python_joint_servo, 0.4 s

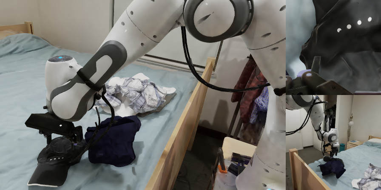R joints 15 43 -5 -99 5 148 84, 680 123 73, 11 1 -99, 96 26 10, 88. Camera 222 560 601, 30 -84 -45, -92 -38 9
arm.servo_j([0.264, 0.749, -0.088, -1.735, 0.084, 2.577, 1.463])
arm.gripper.move(0.088)

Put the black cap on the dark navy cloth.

arm.servo_j([0.233, 0.857, -0.058, -1.664, 0.100, 2.635, 1.419])
arm.gripper.move(0.048)
